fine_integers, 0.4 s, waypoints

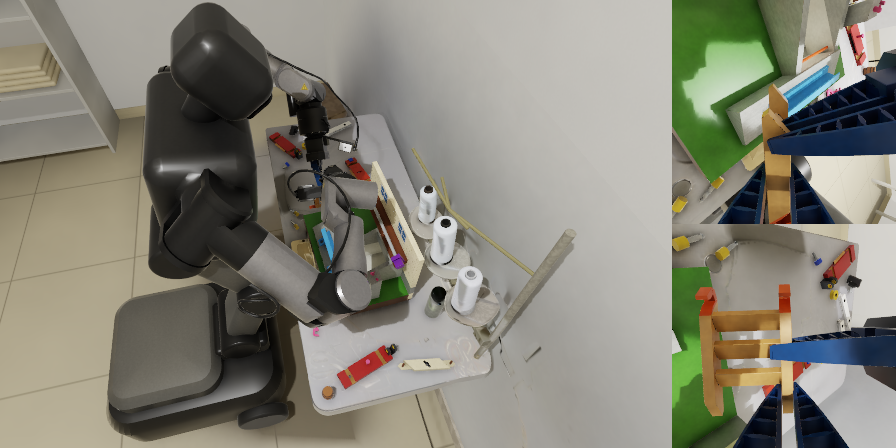R 286 102 197, 1 71 -70, 0 70 71, 8. L 254 117 186, -1 -70 -71, -27 -68 68, 15. Camera 115 -677 1085, 14 58 -80, 97 -23 0
28633,10244,19698,-26,28938,12071,760,25413,11663,18641,23430,-3208,1202,1515

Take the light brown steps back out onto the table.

28633,10244,19698,-32,28951,12074,1889,25454,11482,18764,23362,-3174,1215,0
